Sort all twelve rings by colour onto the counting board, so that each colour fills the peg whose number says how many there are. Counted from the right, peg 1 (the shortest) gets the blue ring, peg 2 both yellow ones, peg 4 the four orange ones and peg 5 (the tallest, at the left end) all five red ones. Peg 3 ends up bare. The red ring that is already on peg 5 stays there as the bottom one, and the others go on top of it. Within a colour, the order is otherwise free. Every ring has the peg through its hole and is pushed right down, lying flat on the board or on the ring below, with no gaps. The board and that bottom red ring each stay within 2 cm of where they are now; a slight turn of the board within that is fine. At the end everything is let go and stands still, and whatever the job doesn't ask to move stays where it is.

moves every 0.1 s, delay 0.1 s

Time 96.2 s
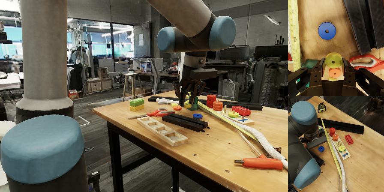C513 R542551421492597523405500469033

R557485474
R574492467
R585497461
R586499460
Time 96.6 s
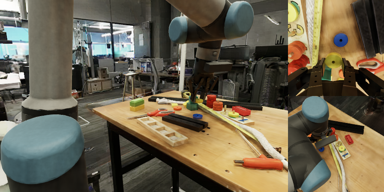C513 R556547415492597523405500468033

R585500460
R569504467
R555507474
R536507483
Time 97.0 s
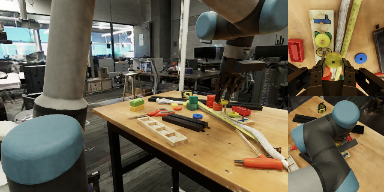C513 R575547406492597523405500468033

R522506490
R512505495
R506503497
R503503499
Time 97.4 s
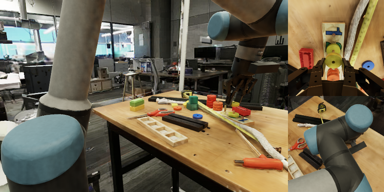C513 R580548404492597523405500469033

R500502500
hold
R498500501
R498499501
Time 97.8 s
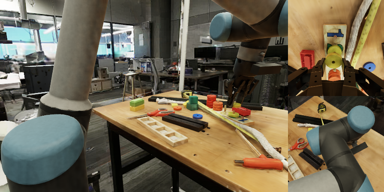C513 R580549403492597523405500469033

R498499501
R498499500
R498499500
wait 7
R499505499
R498509498
R498512498
R498513499
R499512499
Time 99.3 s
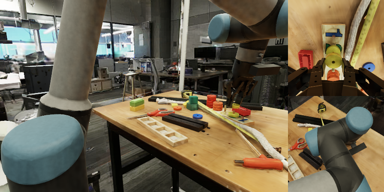C513 R580550403492597523405500469033

R500512499
R501511499
R501510499
R501510499
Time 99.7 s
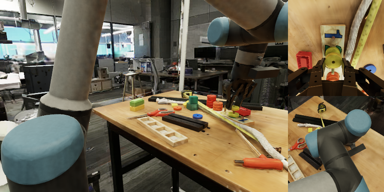C513 R580552403493597523405500469033

R501509500
R501508500
R501506499
R500506499
